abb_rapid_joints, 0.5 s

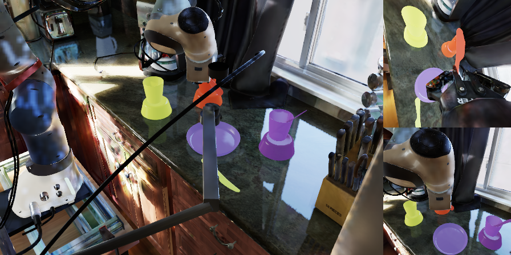R joints -21 -14 -4 -141 52 135 33, 509 -128 210, 50 39 -77, 86 -18 47, 16. Camera -147 -859 746, 50 62 -60, 78 -62 0
MoveAbsJ [-21.4,-14.1,-3.7,-140.8,51.7,135.3,32.9], vmax, fine, tool0;
g_MoveTo 16.0;

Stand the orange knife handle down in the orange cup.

MoveAbsJ [-18.1,-12.3,0.3,-138.1,60.2,136.5,51.1], vmax, fine, tool0;
g_MoveTo 0.3;
